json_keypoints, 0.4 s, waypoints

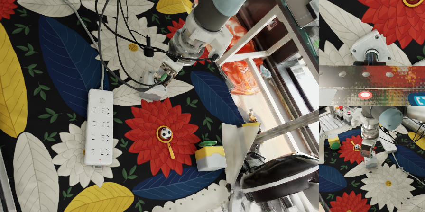R 523 70 98, 0 0 -100, 54 -84 0, 0. Camera 799 -376 760, -24 50 -83, 39 83 39
{"arm": {"points": [522.6, 70.5, 218.1, 517.4, 78.9, 98.1, 528.2, 62.0, 98.1]}}

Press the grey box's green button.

{"arm": {"points": [522.7, 70.4, 217.0, 517.3, 78.9, 97.0, 528.0, 62.0, 97.0]}}
